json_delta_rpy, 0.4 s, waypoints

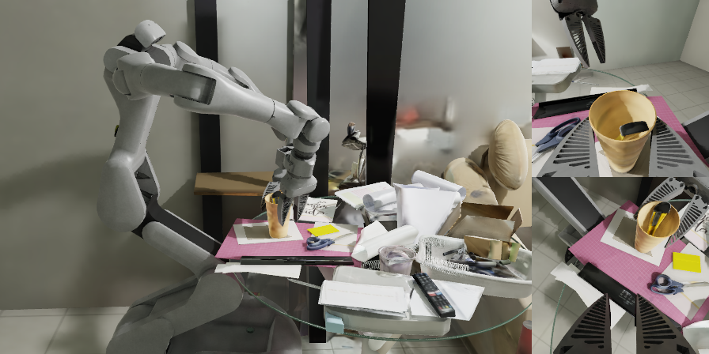R 444 -162 150, -17 28 -94, 77 63 5, 43. L 398 21 102, -15 -86 -49, -99 17 0, 99. Camera 541 -1764 865, -10 93 -34, 99 10 0

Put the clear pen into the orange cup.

{"right": {"position": {"x": 15.1, "y": -57.9, "z": -31.0}, "rotation": {"roll": -20.3, "pitch": -14.9, "yaw": 16.9}, "grip": 0.31}, "left": {"position": {"x": -1.0, "y": 1.0, "z": -1.9}, "rotation": {"roll": 0.3, "pitch": 0.2, "yaw": -0.1}, "grip": 0.49}}
